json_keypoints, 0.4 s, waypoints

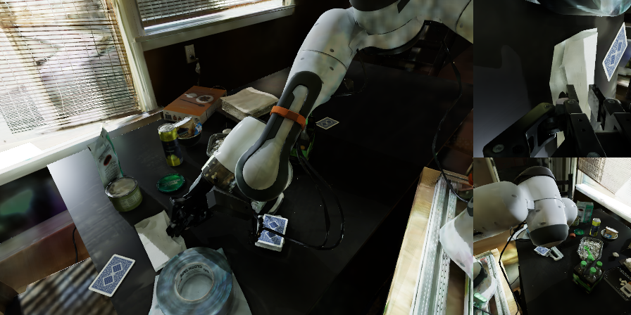R 573 286 33, 32 66 -68, 24 63 74, 20. Camera 193 488 554, 50 -62 -61, -80 -60 -5
{"arm": {"points": [534.9, 206.4, 114.5, 568.2, 273.6, 18.7, 577.8, 298.7, 47.9]}}

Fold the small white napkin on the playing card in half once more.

{"arm": {"points": [529.9, 194.5, 205.8, 546.4, 223.8, 81.8, 574.1, 292.8, 135.8]}}
